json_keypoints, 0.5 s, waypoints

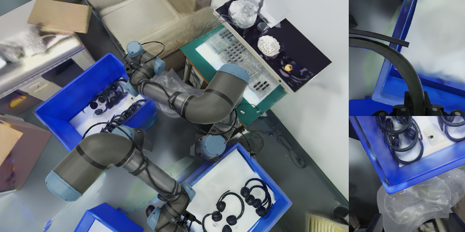R 390 188 136, 1 0 -100, 88 48 0, 85. L -409 -97 103, 0 0 -100, -43 -90 0, 16. Camera -88 -43 1135, 24 2 -97, 10 -99 0
{"right": {"points": [389.1, 188.5, 256.1, 344.3, 162.8, 135.9, 435.8, 213.4, 136.4]}, "left": {"points": [-408.7, -97.1, 223.2, -416.5, -113.2, 103.2, -401.0, -80.7, 103.3]}}

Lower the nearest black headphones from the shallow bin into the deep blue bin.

{"right": {"points": [387.8, 135.4, 265.9, 339.3, 115.8, 145.8, 436.9, 155.5, 146.1]}, "left": {"points": [-435.3, 78.9, 226.6, -444.2, 74.8, 106.6, -426.1, 83.3, 106.7]}}
